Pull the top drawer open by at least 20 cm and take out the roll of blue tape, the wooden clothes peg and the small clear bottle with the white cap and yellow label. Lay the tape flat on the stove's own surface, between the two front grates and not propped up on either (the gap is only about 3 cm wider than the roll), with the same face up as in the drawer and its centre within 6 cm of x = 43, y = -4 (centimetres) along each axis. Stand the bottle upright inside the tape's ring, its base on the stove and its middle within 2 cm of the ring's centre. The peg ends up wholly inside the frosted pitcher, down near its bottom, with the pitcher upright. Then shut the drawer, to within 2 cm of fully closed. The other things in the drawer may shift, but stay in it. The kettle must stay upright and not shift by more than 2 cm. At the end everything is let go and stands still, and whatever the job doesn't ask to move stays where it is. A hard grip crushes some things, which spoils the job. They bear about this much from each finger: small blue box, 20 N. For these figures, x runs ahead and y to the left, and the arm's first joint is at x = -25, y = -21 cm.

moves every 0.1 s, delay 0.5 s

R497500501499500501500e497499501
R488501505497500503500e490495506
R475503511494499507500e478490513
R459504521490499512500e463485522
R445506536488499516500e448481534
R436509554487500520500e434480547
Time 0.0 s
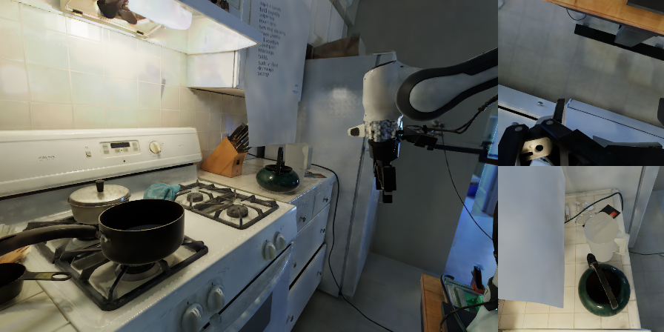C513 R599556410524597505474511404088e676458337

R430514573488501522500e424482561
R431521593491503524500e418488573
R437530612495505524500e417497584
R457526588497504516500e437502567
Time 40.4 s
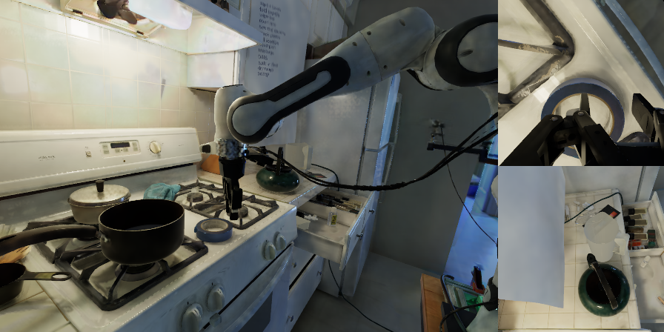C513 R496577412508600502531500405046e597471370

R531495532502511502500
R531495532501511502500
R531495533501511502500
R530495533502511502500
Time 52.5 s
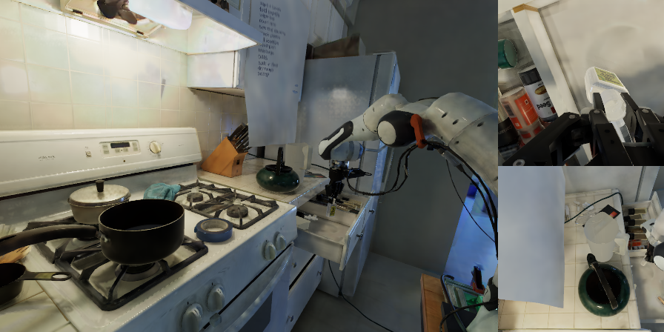C513 R611600537499600500422500437022e621497422

R490440441499496499490
R490440441499496499490
R489441441499495499490
R493459453499497500490
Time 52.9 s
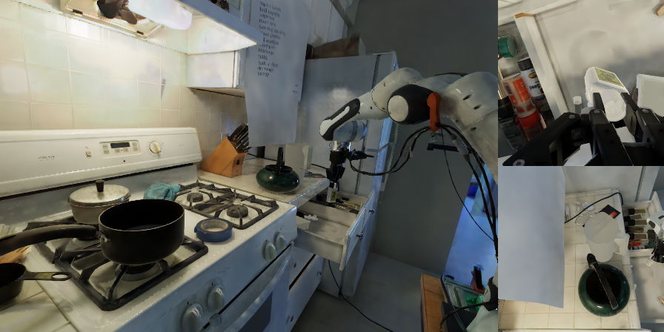C513 R606579528500600500425500433022e621482412

R498478466
R503496478
R506506485
R506508489
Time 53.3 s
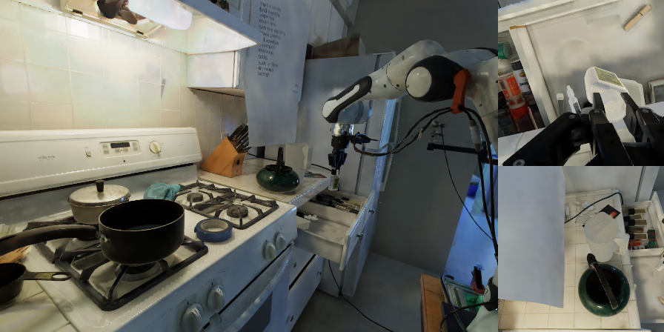C513 R602560516501600499428500430022e623470400

R503505492
R500500495
R499497498
R499496499
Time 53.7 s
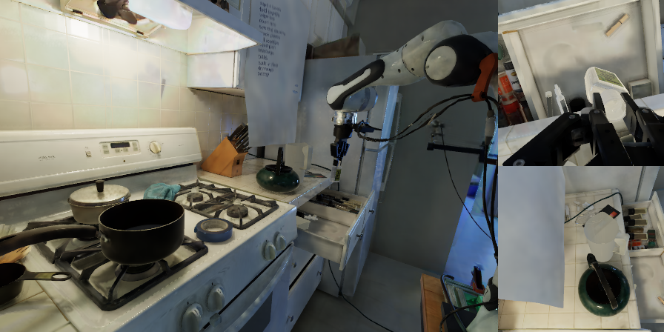C513 R601553510499600499429499430022e626465394

R500497501
hold
R501501502
R500502502
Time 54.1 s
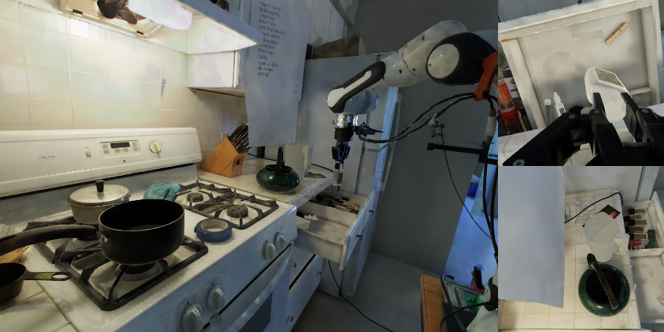C513 R602555507501600498429499429022e626464393

R500502502
R500502502
R500501502
R500501502
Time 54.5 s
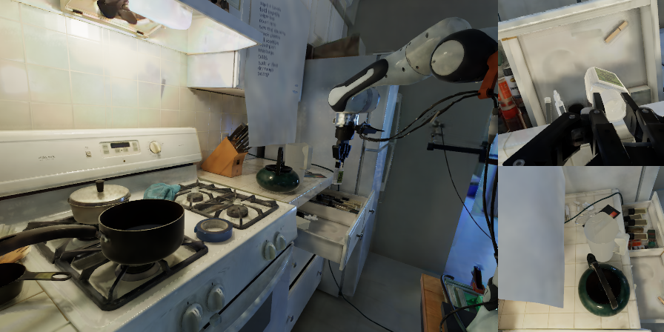C513 R602554507500600499429499429022e627463391

R500501502
R500501502
R479502498500496499490e494502501
R424504485501486498490e480506499
R349507458501473497490e460512494
R364506462501476497490e463512495
R320508428501469497490e449518489
R380506449501478498490e463515494
R345507407501470498490e453519486
R394504433500478498490e467515491
R361505384500470499490e457519480
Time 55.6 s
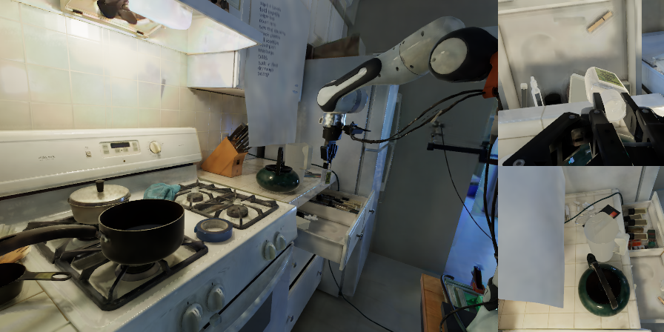C513 R579555499501600499440500420022e622464390

R405503415499479499490e468516486
R390503377499474499490e463518477
R429501415499482499490e473515485
R428500397498480499490e473516481
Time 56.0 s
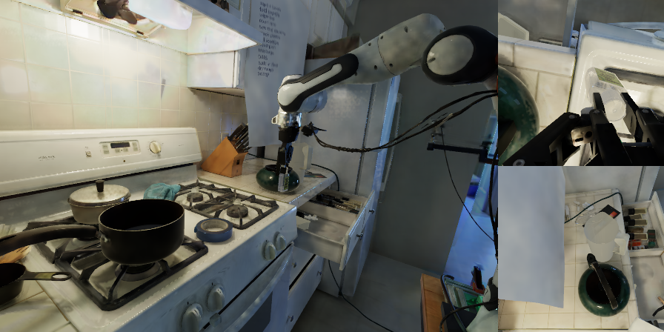C513 R533558474502600501466502406022e610468385

R446500415498484499490e477514484
R466499444498489498490e484511491
R484499475499495498490
R496498499
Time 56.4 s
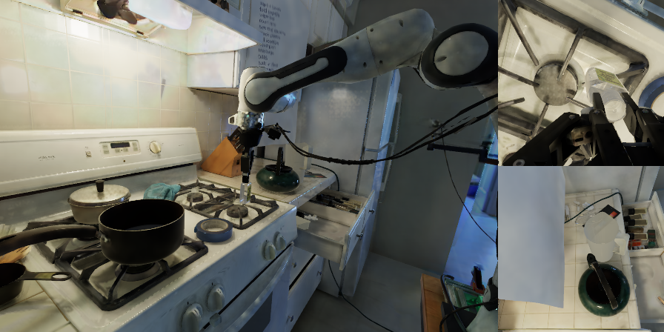C513 R495560435500600502495502400022e600471377

R502497508
R502497507
R502497504
R500498501
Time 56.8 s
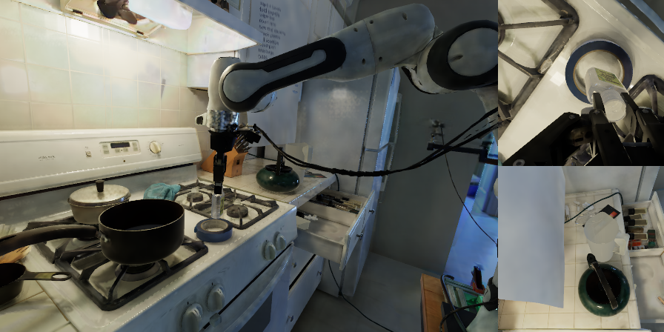C513 R482560413499600501508501400022e595473372

hold
hold
hold
hold
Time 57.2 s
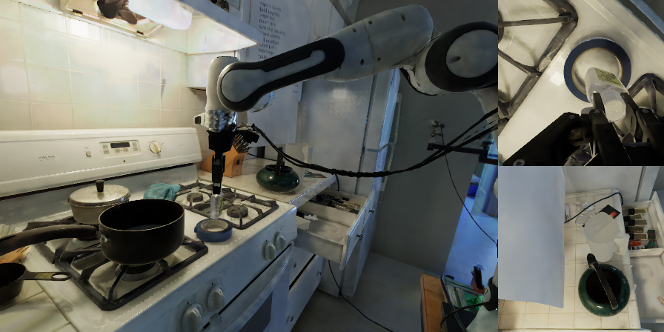C513 R482560413500600501508501400022e594474372

hold
hold
hold
hold
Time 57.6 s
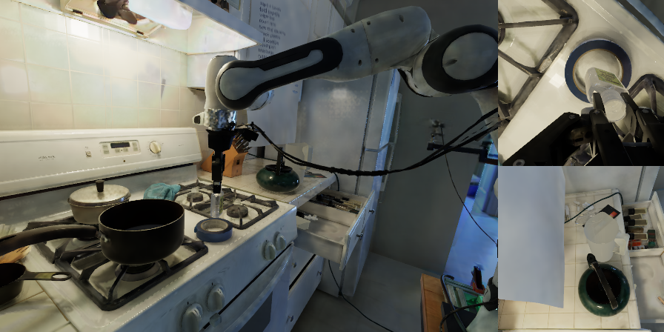C513 R482560413501600500508500400022e594475373

hold
hold
R500512500
R500521500
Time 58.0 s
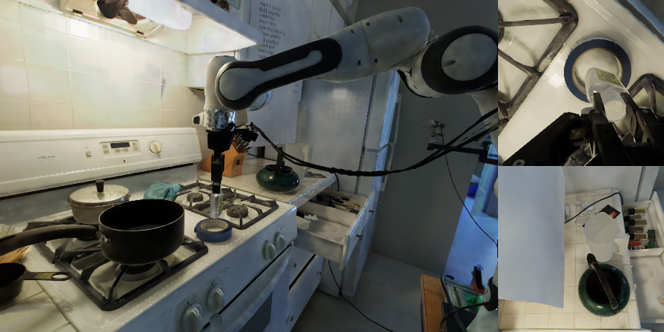C513 R482560413501600500508500400022e593475373

R500529501
R500526501
R499524501
R499520500
R499517500
R500516500
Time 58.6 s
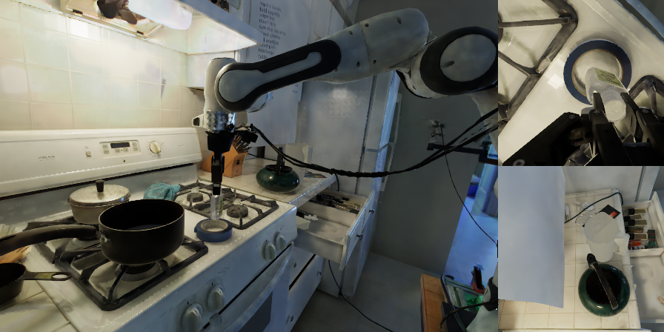C513 R482562413502600500509500400022e593476373

R500515500
R500514500
R500514500
R500514500
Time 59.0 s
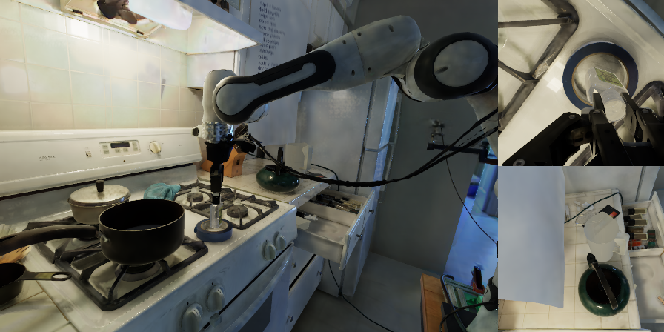C513 R482568414503600500509499400022e591478373

R500512500
R500509500
R500506500
R500504500
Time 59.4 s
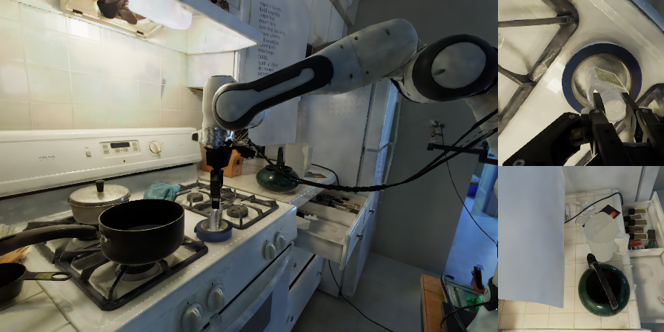C513 R482572414503600500509500400022e591478374

R500503500
R501503499
R502502499
R502502498
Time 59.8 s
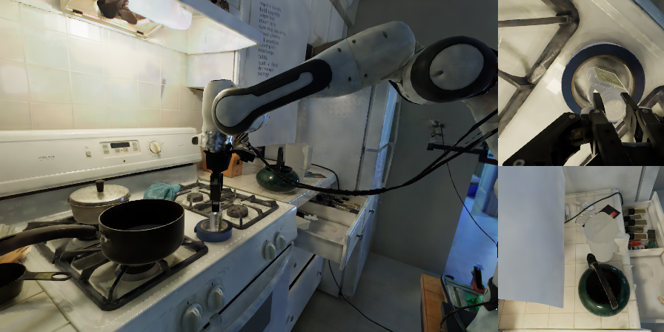C513 R482574414503600500509500400022e590479374

R502501498
R502501498
R502501498
R502501498
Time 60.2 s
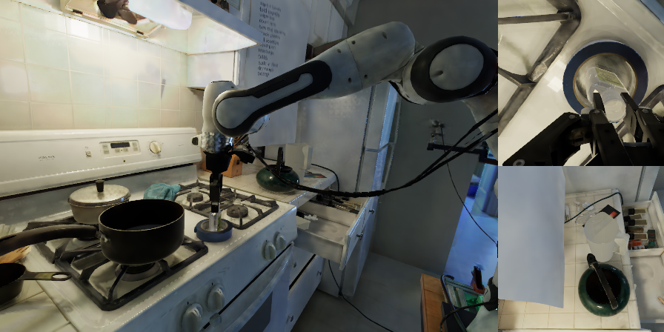C513 R481574414501600500509500400022e590479374

R502501498
R501501498
R501501499
R501501499
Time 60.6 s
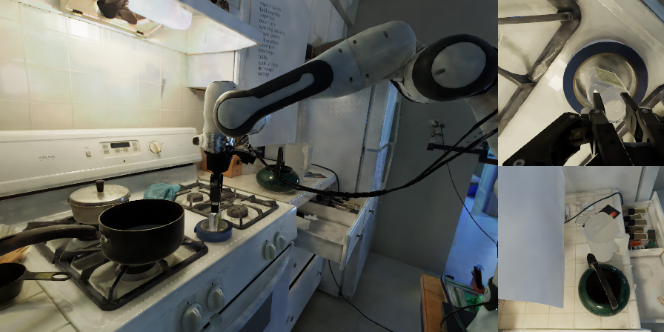C513 R481574414501600501509501400022e591478374

R501500499499500499515
R501498499499500499515
R501490499499500499515
R499480500500500500507
R509464506500502501500
R520450512500504501500
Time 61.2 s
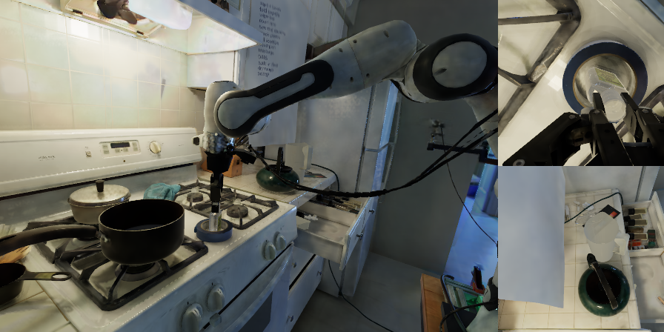C513 R481574414500600501509501400022e591478374

R531456520499509500500
R540468525499513499500
R543484528499516499500
R543496527499518499500
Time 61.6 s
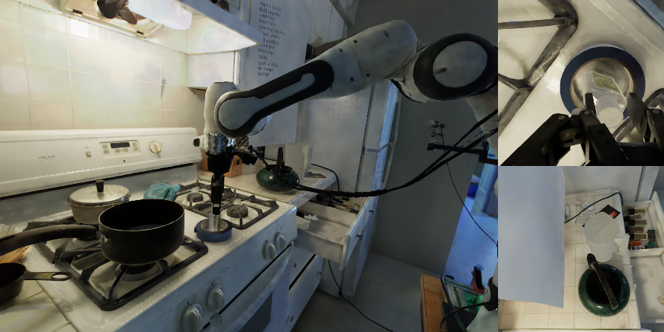C513 R482574413502600500509500400037e592477373

R541501526499519499500
R538501526500519500500
R536500527501519501500
R536499528501519501500
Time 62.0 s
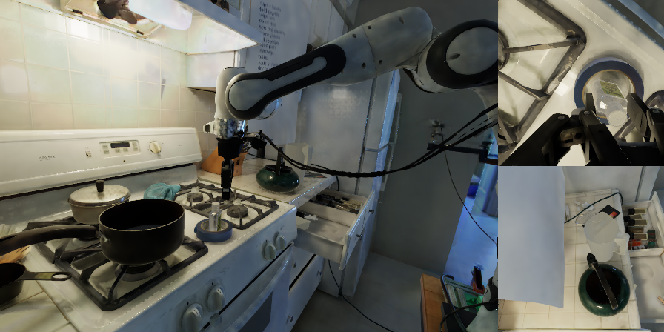C513 R490565419502600499502499400037e597472374

R536498528501519501500
R535497528501519501500
R534497529501519502500
R534497529501519502500
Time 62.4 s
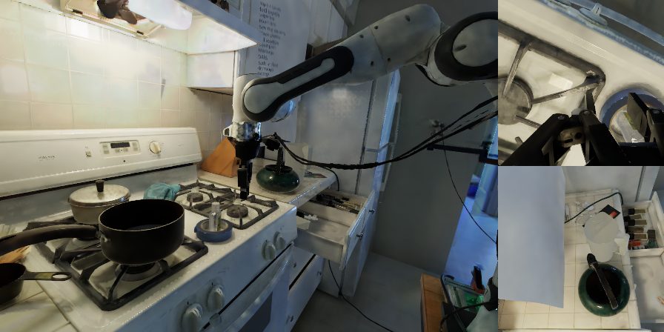C513 R505568428505600496484497401037e603468375

R534497529501519502500
R534497529501519501500
R533497529501519501500
R533498530501519501500
